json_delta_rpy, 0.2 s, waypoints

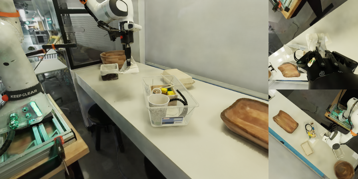R 485 -101 195, -20 -25 -95, 55 77 -32, 27. Camera 19 -696 406, 57 69 -45, 75 -66 -6

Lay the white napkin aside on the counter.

{"arm": {"position": {"x": -4.6, "y": 24.0, "z": -17.1}, "rotation": {"roll": 0.0, "pitch": -1.0, "yaw": -0.6}, "grip": 0.00}}
